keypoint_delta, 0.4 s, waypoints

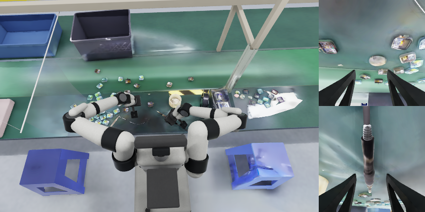R 52 1182 512, -34 91 23, -57 0 -82, 50. L -185 1110 598, -5 93 36, -99 1 -16, 53. Camera 1202, -1 89 46, 100 1 0

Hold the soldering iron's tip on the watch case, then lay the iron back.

R500504499497499499502500507 L477495497493500500504502500
